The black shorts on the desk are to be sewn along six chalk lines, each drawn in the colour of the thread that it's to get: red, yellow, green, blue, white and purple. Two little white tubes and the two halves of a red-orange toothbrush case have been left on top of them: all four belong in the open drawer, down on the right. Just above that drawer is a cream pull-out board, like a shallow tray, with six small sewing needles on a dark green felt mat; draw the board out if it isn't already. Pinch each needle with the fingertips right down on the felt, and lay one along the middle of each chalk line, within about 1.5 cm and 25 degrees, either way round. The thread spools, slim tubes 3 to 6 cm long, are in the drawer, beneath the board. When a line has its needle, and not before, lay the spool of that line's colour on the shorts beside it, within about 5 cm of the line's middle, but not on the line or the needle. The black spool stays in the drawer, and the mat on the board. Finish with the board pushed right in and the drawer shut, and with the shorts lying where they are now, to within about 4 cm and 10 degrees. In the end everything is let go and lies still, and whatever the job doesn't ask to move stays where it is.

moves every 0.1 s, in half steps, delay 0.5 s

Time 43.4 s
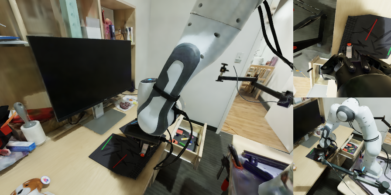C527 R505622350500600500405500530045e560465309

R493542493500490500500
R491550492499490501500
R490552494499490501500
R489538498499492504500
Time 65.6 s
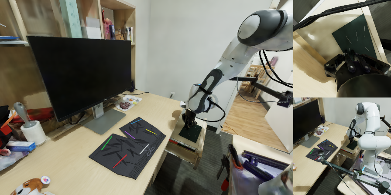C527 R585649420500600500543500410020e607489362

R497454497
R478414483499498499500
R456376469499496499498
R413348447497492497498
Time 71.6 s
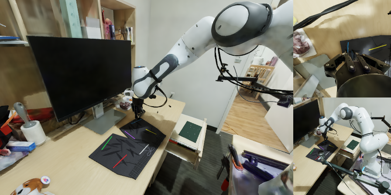C527 R494623412500600500561500421020e572491351

R687486492
R682488493
R681490498501498499500
R680502502
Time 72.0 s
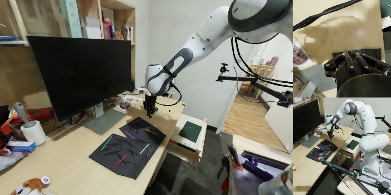C527 R519621414500600500561500420020e584481351

R680512508
R678530511503498500500
R674544515
R667562520503498500500
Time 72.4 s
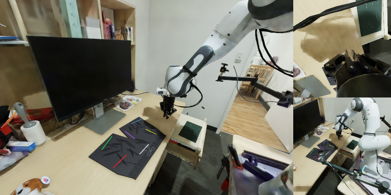C527 R544621413500600499560499420020e595474350

R659578523503500500500
R640592526
R625600528503498500500
R594588530
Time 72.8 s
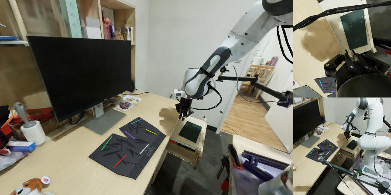C527 R575624413500600498558499419020e608471350

R570572536501496499500
R539548537
R519530536503496497500
R508520534504494498500
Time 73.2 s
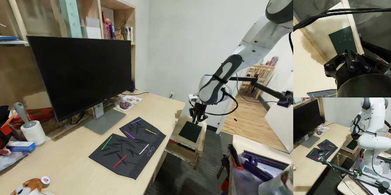C527 R599634413499600499556499417020e617475353

R506516529503494497500
R507514528503494497500
R507514525503494497500
R507514522
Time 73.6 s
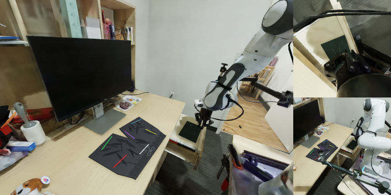C527 R607641413499600498555499416020e622480356

R505514515
R503510508
R500504503
hold
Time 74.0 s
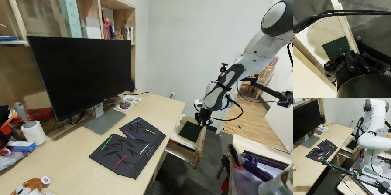C527 R607641415499600499555500417020e622481357

R500496497
R501494496
R503494497
R503494497
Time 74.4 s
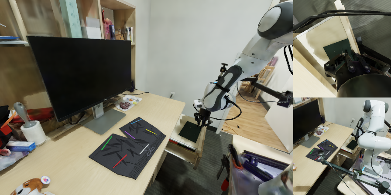C527 R608644417500600500557500418020e622484358

R501494496
R500494497
R500494497
R500494497
R500510497
R501524499
R500530497
R499534499
R496536502
R495534506
R495530512
R495524512
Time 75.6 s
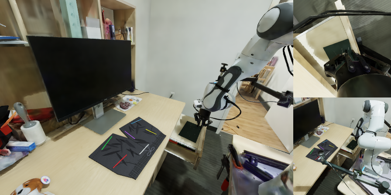C527 R608644417500600500557500418020e622484359

R495520512
R495518512
R496516510
R496518510
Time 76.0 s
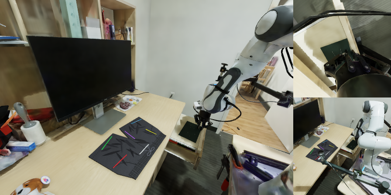C527 R608647416500600499557499418020e621486360

R498516509
R498512506
R499508504500502500479
R497506503500502500479
R499508501500502500482
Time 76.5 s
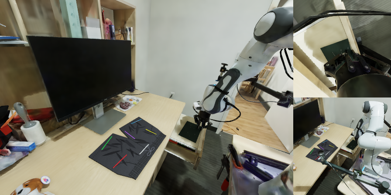C527 R608648416500600499558499418020e621486360

R497508500500502500492
R496482499
R494458498
R469438481500498500500
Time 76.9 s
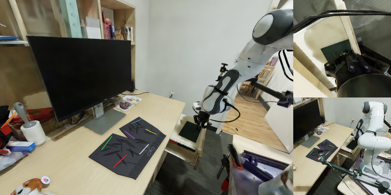C527 R608648417500600500558500418007e621488361

R447418463
R408404432499494499499
R381398402499492499499
R364398385497490497499
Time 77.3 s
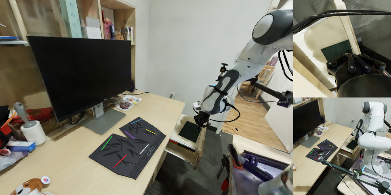C527 R608648418500600500557500418001e621487361

R359398375499490499499
R364400373500490497499
R369404376500490497499
R372410379500490497499
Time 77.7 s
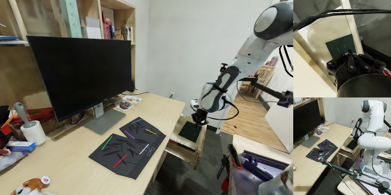C527 R600643416500600501559501419001e617482358

R373418381500490497499
R374426383500490497499
R374434383500488494499
R374442386498486493499
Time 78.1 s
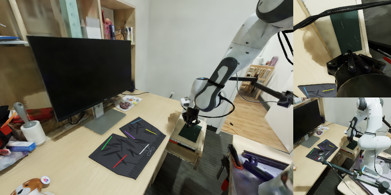C527 R573631400499600501564501423001e604471349

R374450388498486493499
R373456393497486495499
R371462399497486495499
R373468408497486495499
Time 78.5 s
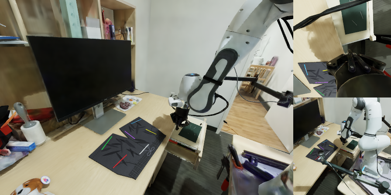C527 R552624387498600502569503427001e595465341

R375472415497488495499
R397498430497490495499
R417522443497494495499
R453542466497498495499
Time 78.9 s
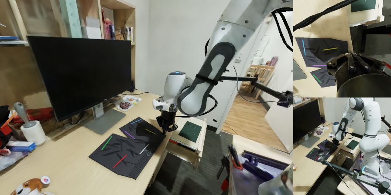C527 R526619369498600501576502435001e585462333

R482552487497500495499
R503548503
R508538509
R506530508
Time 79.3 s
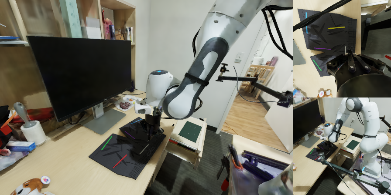C527 R509616358498600501580503440001e578463330

R502524504
R501512501
hold
R501496501
